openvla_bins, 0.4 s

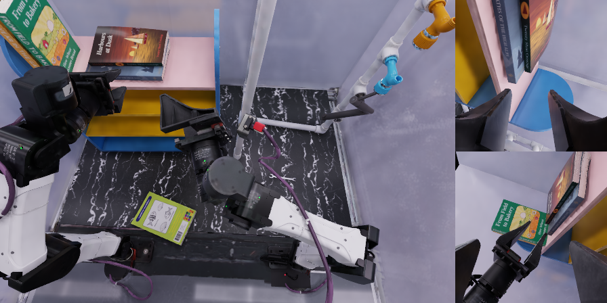R -99 -86 474, -23 -94 26, 20 22 95, 96. L -259 -164 540, -4 -67 74, 0 -74 -68, 41. Camera 903, 2 -44 -90

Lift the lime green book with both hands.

128 135 133 124 127 123 197 126 135 134 123 129 132 87
